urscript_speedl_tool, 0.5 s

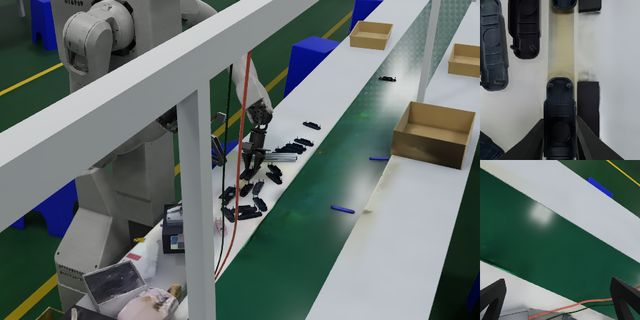R -53 851 1488, 71 61 -34, -8 -40 -91, 89. L 41 1146 1934, -19 89 -42, -91 0 42, 27. Camera 1169, 0 49 87, 100 0 0

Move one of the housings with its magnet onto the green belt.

speedl(in_tool([0.000, 0.000, 0.000, 0.00, 0.00, 0.00]), a=5) # right
rq_move(2) # right
speedl(in_tool([0.070, -0.064, -0.024, 0.01, 0.01, 0.00]), a=5) # left
rq_move(196) # left
